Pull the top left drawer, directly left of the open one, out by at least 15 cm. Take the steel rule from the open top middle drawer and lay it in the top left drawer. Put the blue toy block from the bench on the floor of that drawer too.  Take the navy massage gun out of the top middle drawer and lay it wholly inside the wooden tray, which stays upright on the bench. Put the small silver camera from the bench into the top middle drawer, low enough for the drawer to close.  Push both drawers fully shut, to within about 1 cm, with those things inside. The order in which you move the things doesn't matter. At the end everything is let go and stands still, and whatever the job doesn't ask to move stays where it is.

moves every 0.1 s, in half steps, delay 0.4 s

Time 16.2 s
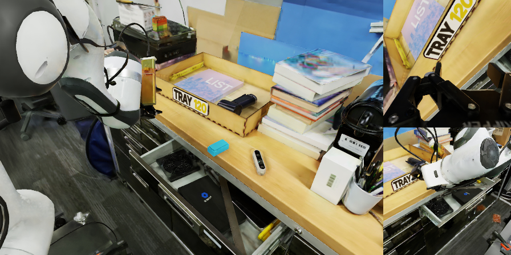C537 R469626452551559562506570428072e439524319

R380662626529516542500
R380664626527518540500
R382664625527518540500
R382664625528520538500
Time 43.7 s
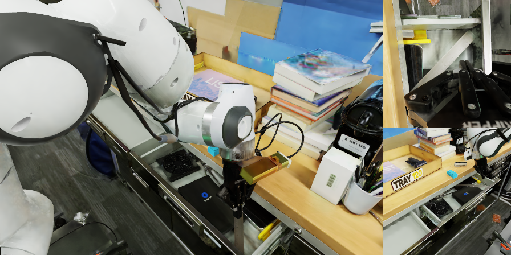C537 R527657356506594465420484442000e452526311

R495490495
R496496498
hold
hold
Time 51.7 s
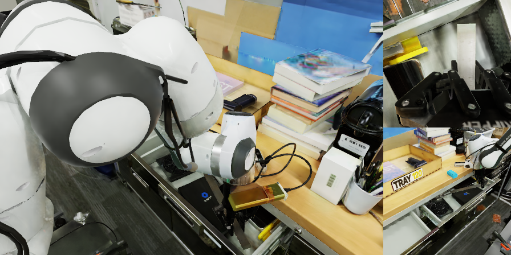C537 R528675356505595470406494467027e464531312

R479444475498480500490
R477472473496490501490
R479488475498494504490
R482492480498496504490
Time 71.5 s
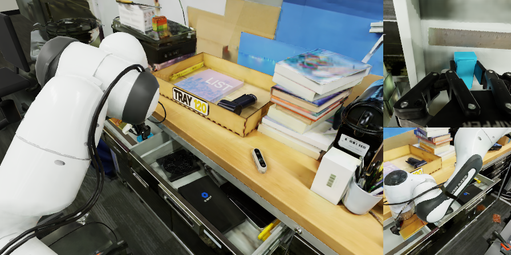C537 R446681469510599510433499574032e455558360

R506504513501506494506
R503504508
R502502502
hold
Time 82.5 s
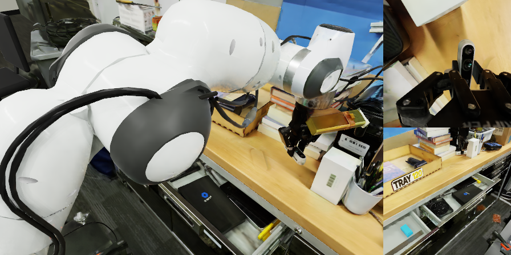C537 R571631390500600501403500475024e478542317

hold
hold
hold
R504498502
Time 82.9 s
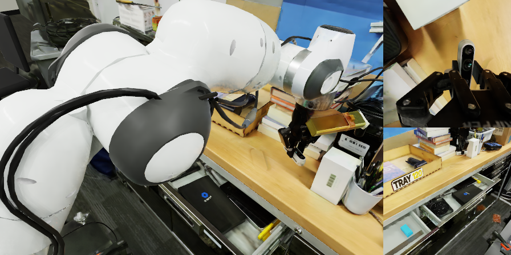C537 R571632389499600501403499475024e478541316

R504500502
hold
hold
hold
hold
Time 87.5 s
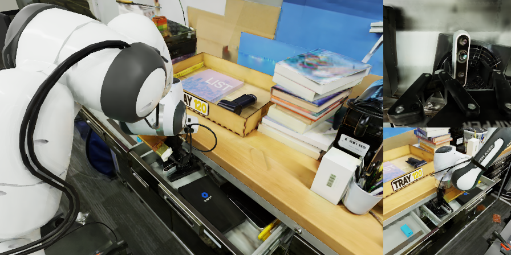C537 R482678425501600502435500576048e461538334

R498496498
R498496498
R498496498
R498496498
R499496496
R499496496
R499496496
R499498496
R499500496
R499502496
R499502496
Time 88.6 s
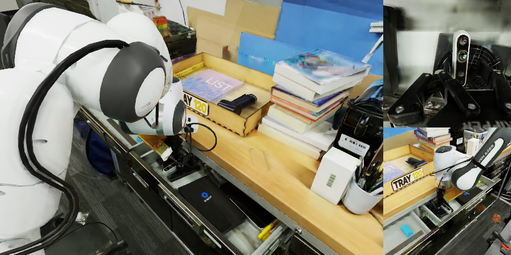C537 R482677425502600501435500576048e461538334

hold
hold
hold
hold
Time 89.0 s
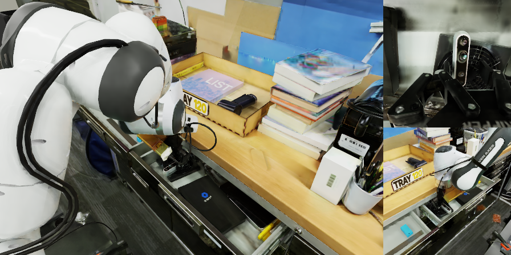C537 R481677424502600501435500576048e461538334

R498474500
R496448498
R481408492500500504500
R470378484497500506500
R436382480493496511522
R408398479490496515522
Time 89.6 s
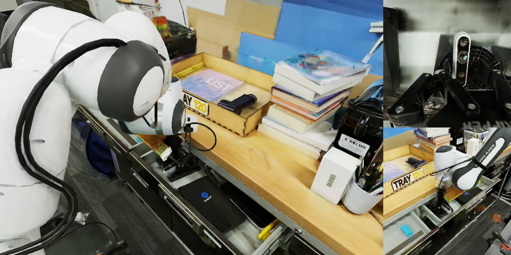C537 R481676424502600501435500576048e460537333

R370436478487494525519
R345466481486494531510
R333488486485494537500
R328496491485494538500
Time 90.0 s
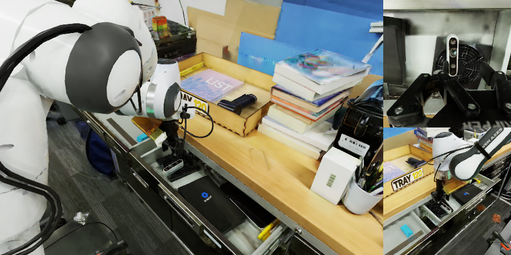C537 R478663424500600500436499577051e454532328

R343518497485494537500
R359536503488494533500
R392576511493496527500
R417608516493500523500
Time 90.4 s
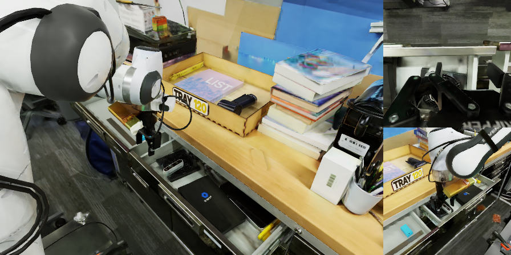C537 R454655420486599491436498577070e446528325

R447614522498502518500
R471612527501502512500
R499580540503502508500
R520550551503502504500
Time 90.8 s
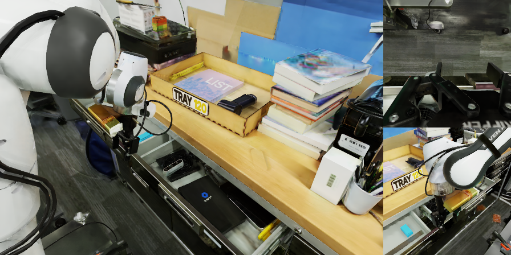C537 R434660417475596484434495575070e447529329

R534524565
R543512574
R547508576506502499500
R550510573506502497500
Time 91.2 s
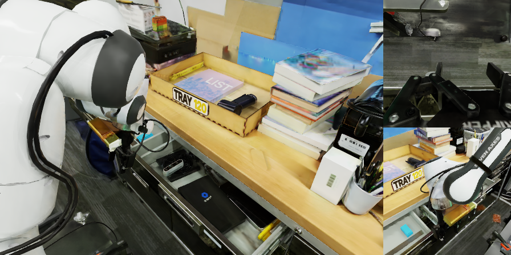C537 R430673417470594482434493575070e454536336

R559512578514502484500
R575512592524504471500
R590512606535504460500
R601510615542506455500
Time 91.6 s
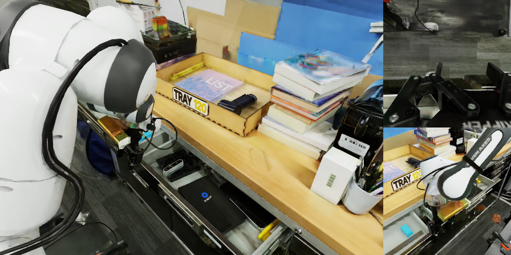C537 R436674423471594485435492575070e457538339

R601504609544506451500
R595500598545504449500
R586496587545502449500
R575492578543502449500
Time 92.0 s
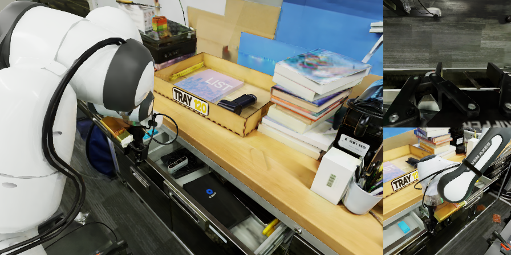C537 R441675428480597489434495575070e456539340

R571490575543502449500
R570488573540502451500
R564486568533500462500
R560486566526500471500
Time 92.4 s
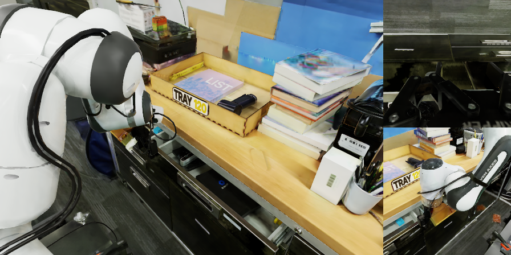C537 R454677440505600508434498575070e451539343

R558490566516500482500
R560494568511500489500
R558498568507498493500
R558502568507498495500
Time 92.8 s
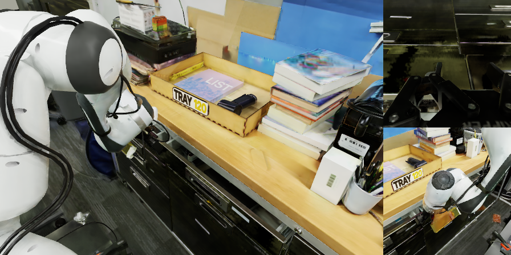C537 R463676447531591526435500576070e442539347

R555504563505496495500
R551506559502496496500
R548506556502494496500
R544506554502494496500
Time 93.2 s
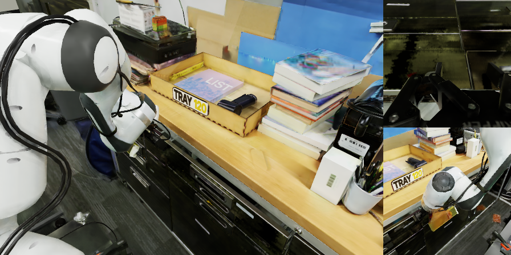C537 R467675451535589529436500577070e441540349

R542506551500494498500
R540508549500494498500
R537508547
R537508547
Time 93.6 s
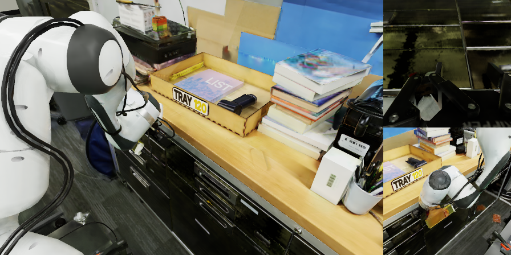C537 R470675454536588530437500577070e442542350

R537508547
R537508547
R537508545
R537508547
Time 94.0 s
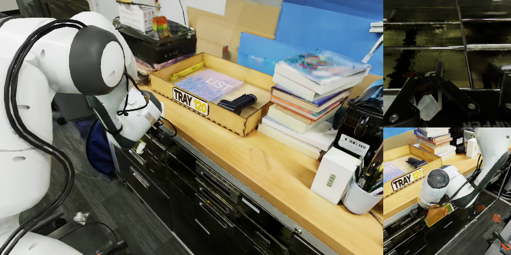C537 R472674455536588530436500577070e442542350

R537508545
R537508547
R517496522
R500484498
R474466463
R448450427
R440450414
R438456412
R460472435
R479488459
R493498477
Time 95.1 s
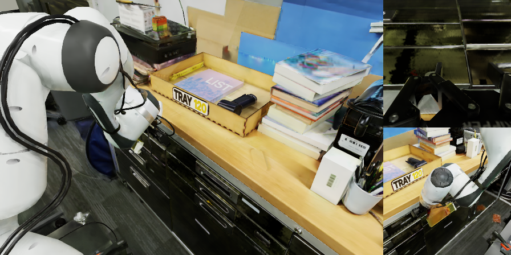C537 R469671452537588531436500576070e441539347

R497506490
R499508496
R500508498
R500506500
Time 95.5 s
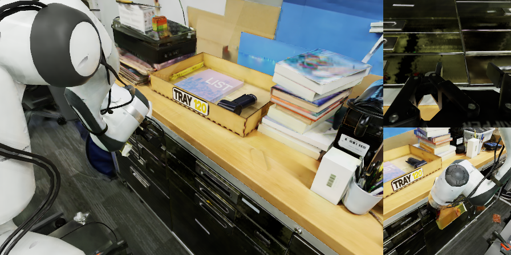C537 R463665443536588532435499576070e438532339

R500506500
R500504502
R500504502
R502504502
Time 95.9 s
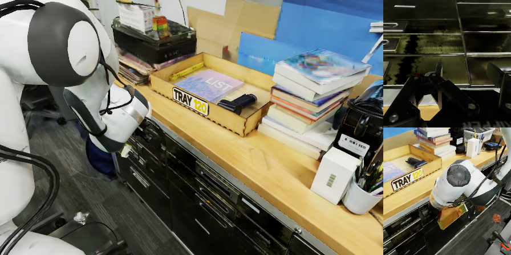C537 R462665442536588532435499576070e438532338

R502504502
R502504502
R500504502
R500504504
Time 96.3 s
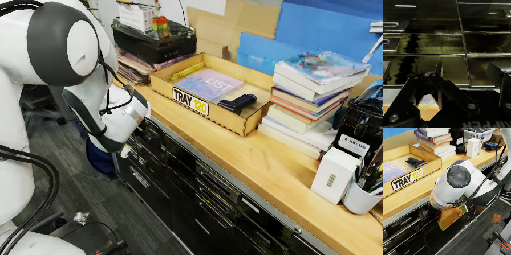C537 R462666442537588532435500576070e437532338

R500502504
R500500504
R500500504
R499498506
R499498506
R500500504
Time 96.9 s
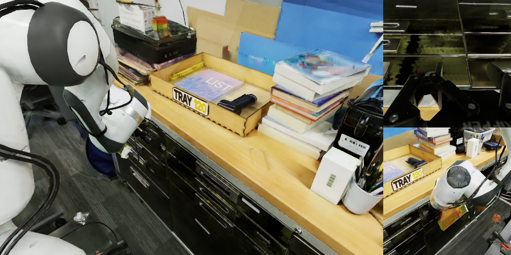C537 R462666441537588531435500576070e437532338

hold
hold
hold
hold
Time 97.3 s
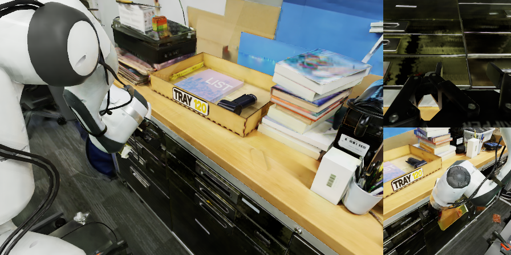C537 R463666442537588531435500576070e437532338

hold
hold
hold
hold
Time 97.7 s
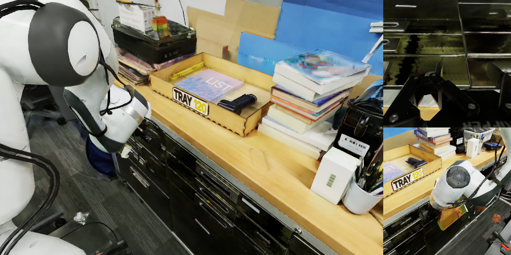C537 R463666442537588531435500576070e437532338

hold
hold
hold
hold
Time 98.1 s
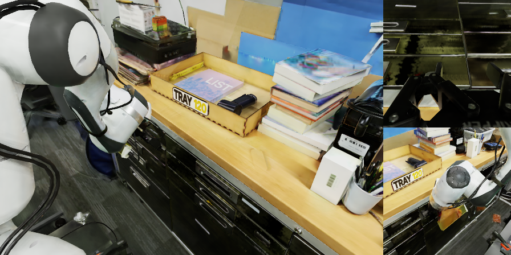C537 R463666442537588531435500576070e437532339

done
